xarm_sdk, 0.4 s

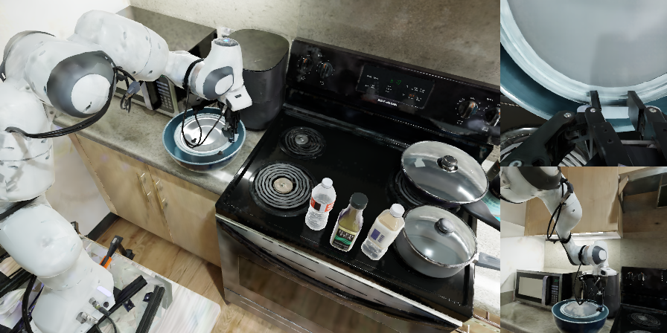R 600 -157 74, -2 -4 -100, 99 17 -3, 31. Camera -129 -550 853, 60 27 -75, 42 -91 1
arm.set_servo_cartesian([600.4, -156.6, 73.8, -178.5, 1.9, 99.8])
arm.set_gripper_position(299)

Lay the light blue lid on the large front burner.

arm.set_servo_cartesian([593.0, -150.7, 98.4, -179.8, -0.2, 100.6])
arm.set_gripper_position(3)
